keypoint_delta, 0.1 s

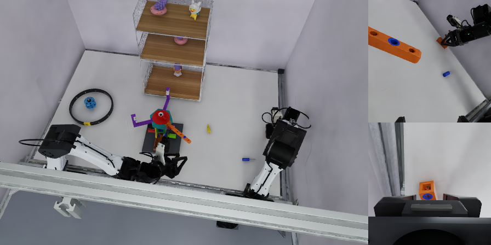R 420 1176 700, 0 87 49, -100 0 0, 44. L -6 1033 496, 76 27 59, 63 -51 -58, 43. Camera 1202, 1 84 54, 100 -1 0

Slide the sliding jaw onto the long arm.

R497508507506497504497497504 L500500500503498497497502503
